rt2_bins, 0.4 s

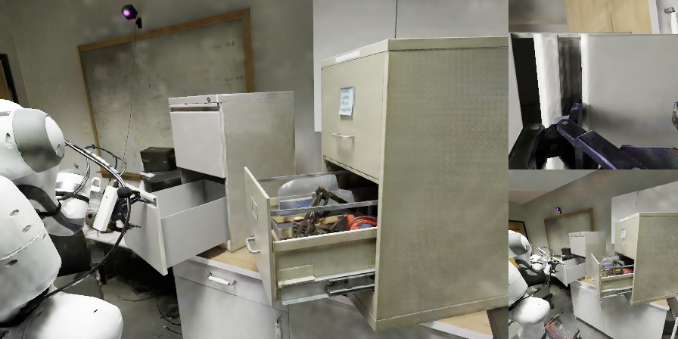R 443 327 274, 85 -24 -47, -46 13 -88, 83. Camera -174 -568 662, 81 54 -24, 54 -84 -6

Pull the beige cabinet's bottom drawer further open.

0 113 129 169 129 128 127 73
